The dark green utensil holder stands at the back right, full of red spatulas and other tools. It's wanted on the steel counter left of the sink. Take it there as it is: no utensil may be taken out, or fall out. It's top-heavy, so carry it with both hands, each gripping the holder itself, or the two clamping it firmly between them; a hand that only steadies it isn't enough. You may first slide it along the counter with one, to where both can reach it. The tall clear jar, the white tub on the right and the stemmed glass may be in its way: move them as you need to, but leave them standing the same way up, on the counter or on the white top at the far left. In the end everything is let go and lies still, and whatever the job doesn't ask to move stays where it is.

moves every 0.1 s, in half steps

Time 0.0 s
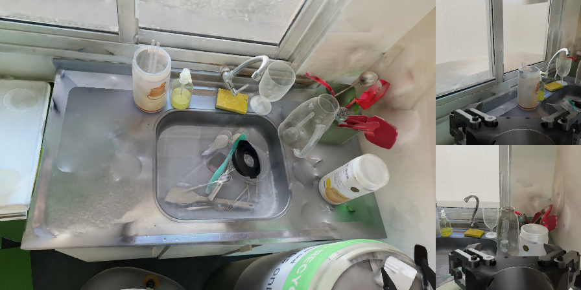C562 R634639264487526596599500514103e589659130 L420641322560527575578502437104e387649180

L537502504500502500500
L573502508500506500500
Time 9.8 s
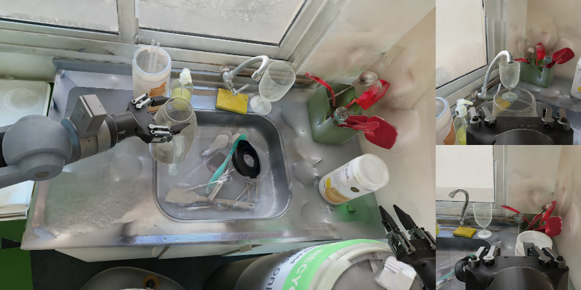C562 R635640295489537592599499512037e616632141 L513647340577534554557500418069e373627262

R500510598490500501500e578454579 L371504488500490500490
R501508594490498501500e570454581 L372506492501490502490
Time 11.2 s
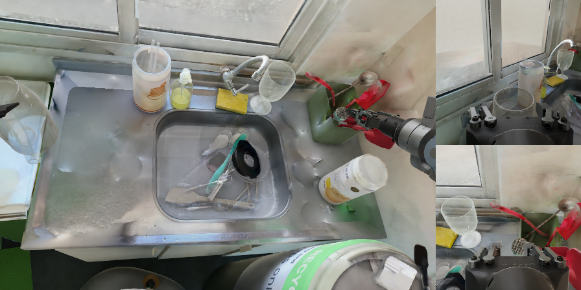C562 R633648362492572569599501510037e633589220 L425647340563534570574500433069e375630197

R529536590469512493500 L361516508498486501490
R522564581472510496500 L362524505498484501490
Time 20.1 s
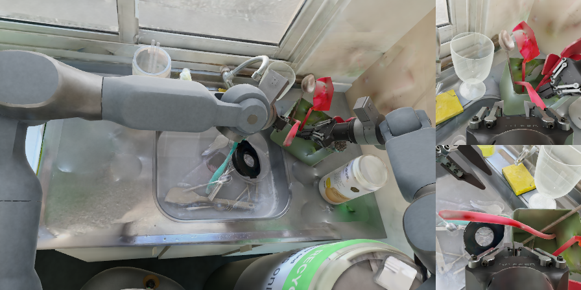C562 R607684354455585528552500585003e605581260 L588666357559570541571479433035e453608317

R493502492 L522510525
R499502496e507502496 L507504510
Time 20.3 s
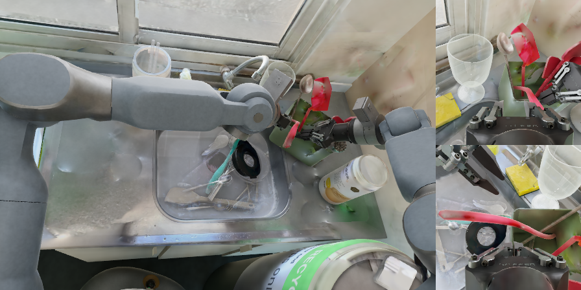C562 R606684354454585527551500586003e606581260 L590666358559570541571479433035e456608317

Re507502496 L500500506
L499500504
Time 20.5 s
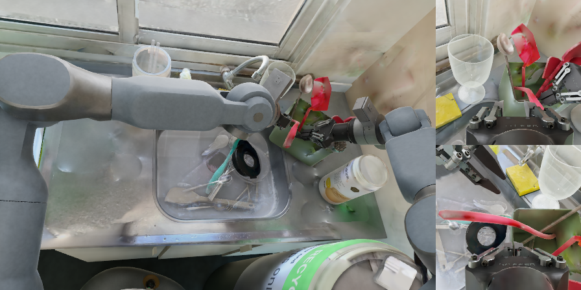C562 R606684354454585527551500586003e606581260 L590666359559569541571479433035e456608317

L499500504
hold
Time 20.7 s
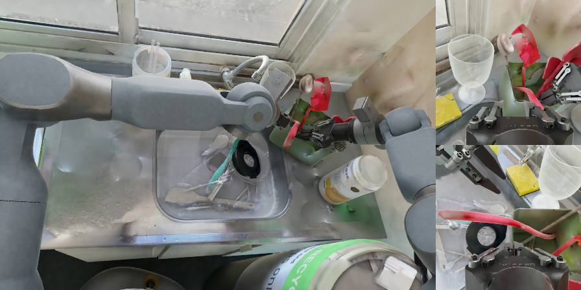C562 R606684354454585527551500586003e606581260 L590666359559569541572479434035e456608317

hold
hold
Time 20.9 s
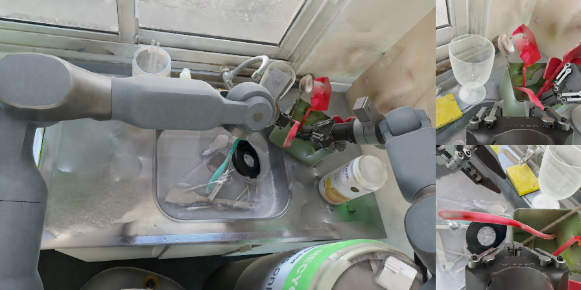C562 R606684354454585527551500586003e606581260 L590666359559569541572479434035e456608317

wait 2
L511514507
L522528517
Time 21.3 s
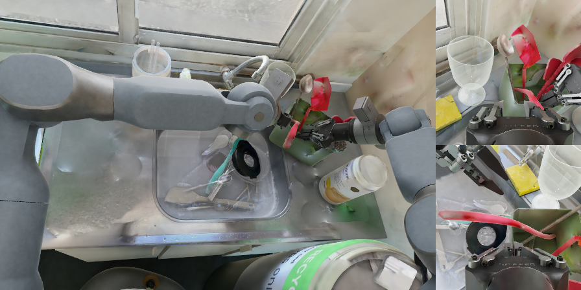C562 R606684354454585527551500586003e606581260 L591668360559569541571479433035e457609317

L528544525
L532548530
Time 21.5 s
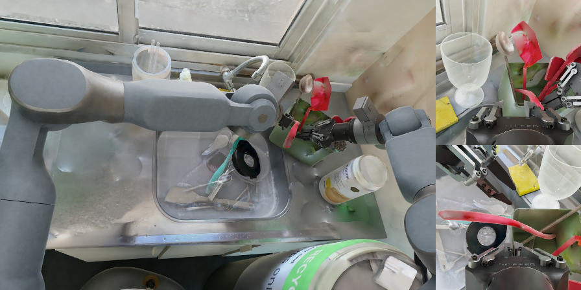C562 R606684354454585527551500586003e606581260 L594671362559569541571479433035e460611317

L535550533
L537550533
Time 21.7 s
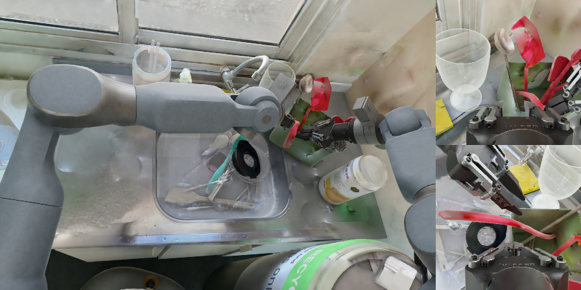C562 R606684354454585527551500586003e606581260 L599677365559569541571479433035e466614317

L529542529
L521534523
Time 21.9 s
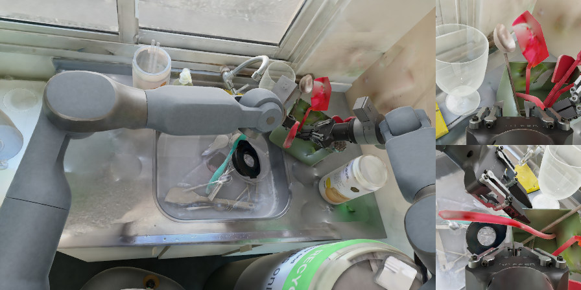C562 R606684354454585527551500586003e606581260 L602681367559569541571479433035e470617317

L516524518
L512520513
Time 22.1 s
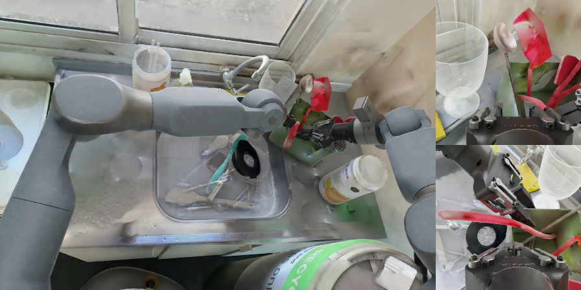C562 R606684354454585527551500586003e606581260 L604683369559569541571479433035e472618317

L507510508
L501504504
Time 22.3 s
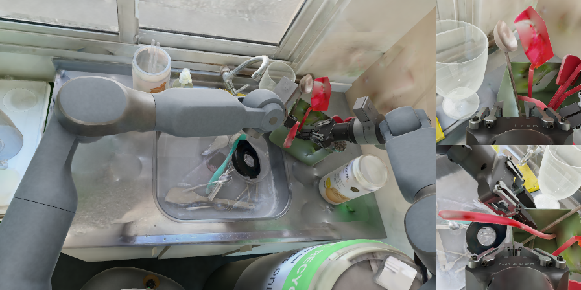C562 R606684354454585527551500586003e606581260 L604684370559569541572479433035e473618317

hold
hold
hold
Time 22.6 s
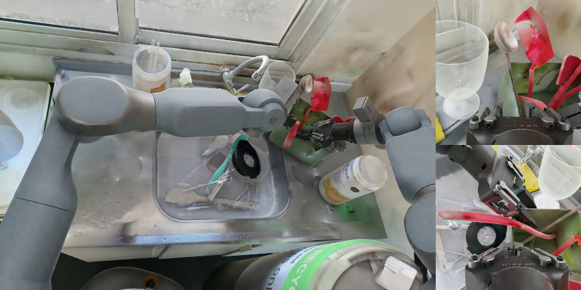C562 R606684354454585527551500586003e606581260 L604684370559569541572479433035e473618317

L499502498498500501466
L499502498498500501466
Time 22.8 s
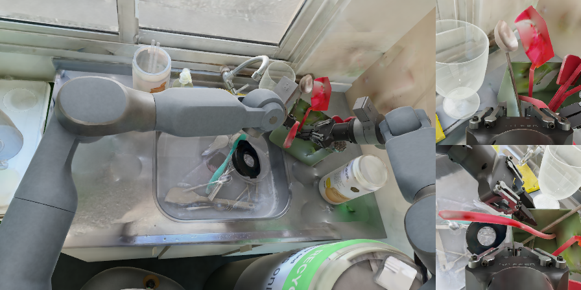C562 R606684354454585527551500586003e606581260 L604684370559570541572479434021e473618317

L500500500499500498477
L501500498499502498484
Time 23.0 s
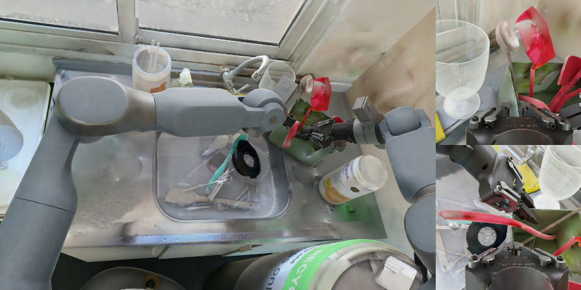C562 R606684354454585527551500586003e606581260 L604684370559570541572479434017e473619317

L501500498500502500484
L501500498500500500484
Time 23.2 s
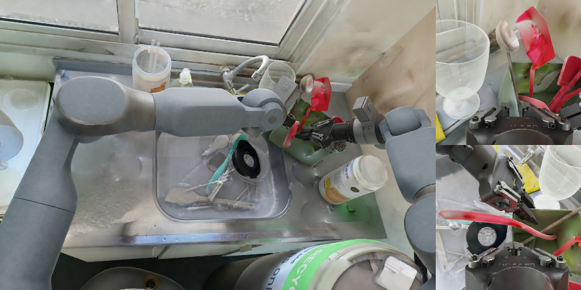C562 R606684354454585527551500586003e606581260 L604684370559569541572479433017e472619317

R500496500 L499494498
R500488500 L500488500
R500478500 L501476498
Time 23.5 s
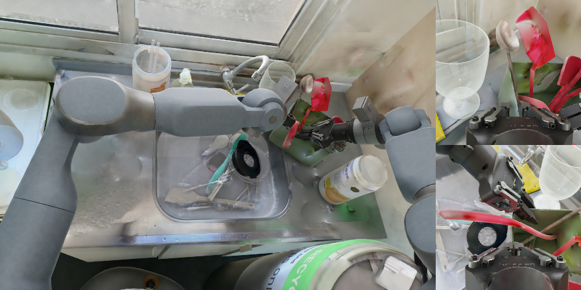C562 R606684354454585527551500586003e606581260 L604684370559570541572479434017e472619317

R502470499 L502466499
R502466506 L501462504
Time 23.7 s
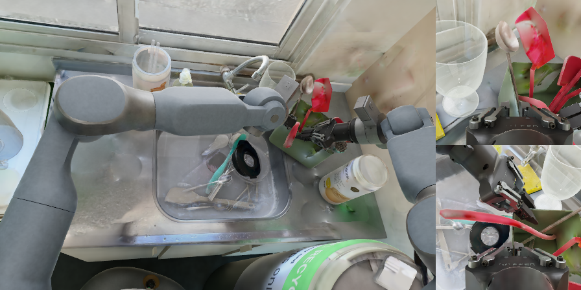C562 R606683352454585525551502586003e606580259 L604682369558571540571479433017e472617317

R503466510 L502462508
R503474510 L502470508
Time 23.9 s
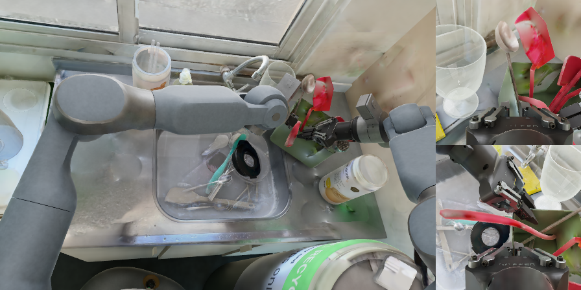C562 R606681352454585525550502586003e606580259 L604681368558571540571479433017e472617317

R503480510 L502476508
R501484510 L502480508
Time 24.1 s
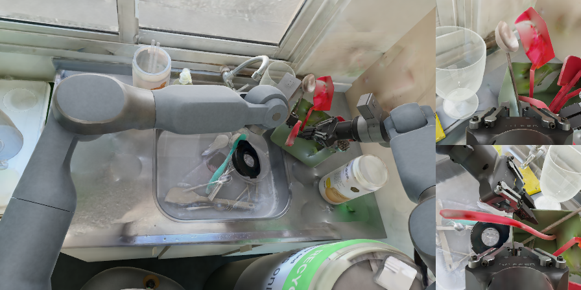C562 R606680352454585525550502586003e606579259 L604680369558571540571479433017e472616317

R501484510 L502480508
R502488508 L502486506
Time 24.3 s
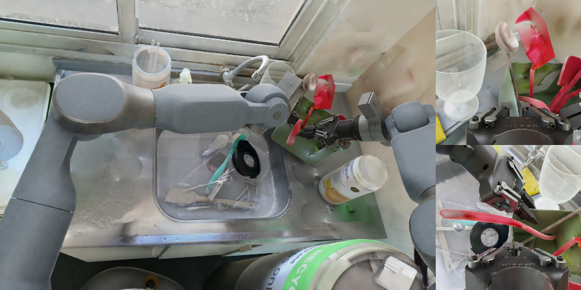C562 R606679353454585526550501586003e606579258 L604679369559570541571479433017e472616317

R501494504 L501490504
R501496504 L501494502
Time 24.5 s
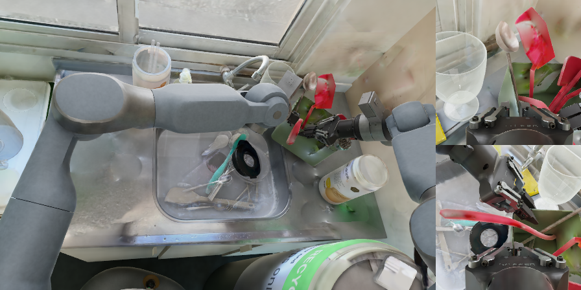C562 R606679353454585526550501586003e606579258 L604679369559570541572479433017e472616317

L501496502
hold
